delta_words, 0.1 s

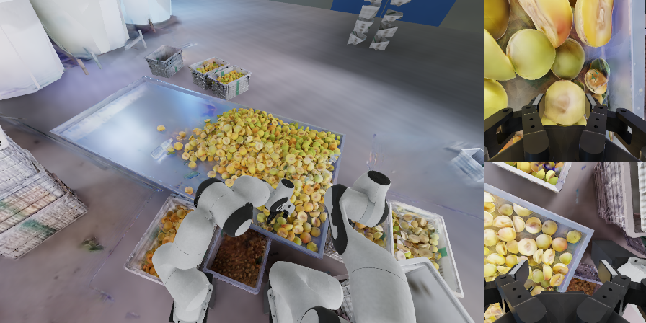R 455 828 363, -1 100 0, -5 0 -100, 85. L 203 1119 488, -13 98 -14, -58 -19 -79, 49. Camera 1545, 2 76 64, 100 -2 0

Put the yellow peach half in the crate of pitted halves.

R right 0 L left 8 up 11 near 10 tipnear 1 tipleft 1 open 1
